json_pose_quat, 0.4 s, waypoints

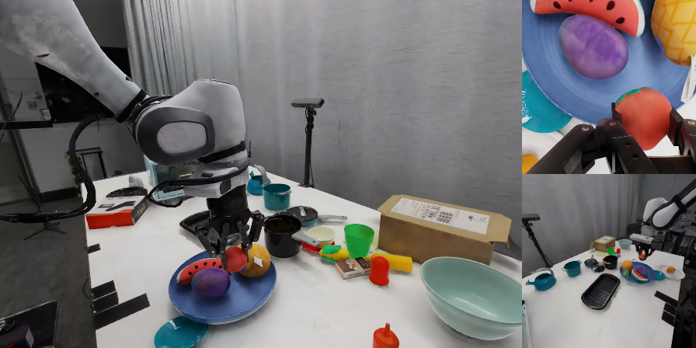R 547 -52 120, 1 0 -100, 99 -17 1, 41. Camera 353 -469 440, 52 80 -29, 83 -56 -5
{"arm": {"position": [0.547, -0.052, 0.120], "rotation": [0.004, 0.764, 0.645, 0.007], "gripper": 0.041}}

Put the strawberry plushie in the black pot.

{"arm": {"position": [0.700, 0.011, 0.155], "rotation": [0.000, 0.707, 0.707, -0.002], "gripper": 0.002}}
